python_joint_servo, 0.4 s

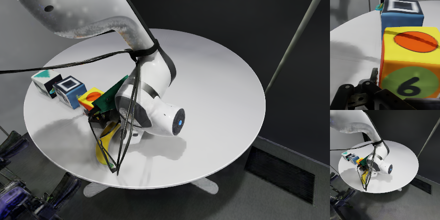R joints -12 65 -13 -96 71 96 16, 517 5 29, 1 92 -38, 100 -1 1, 84. Camera 239 -424 517, 59 34 -73, 52 -85 3
arm.servo_j([-0.208, 1.136, -0.221, -1.674, 1.241, 1.675, 0.285])
arm.gripper.move(0.084)

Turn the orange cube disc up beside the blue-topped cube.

arm.servo_j([-0.222, 1.112, -0.203, -1.687, 1.209, 1.665, 0.301])
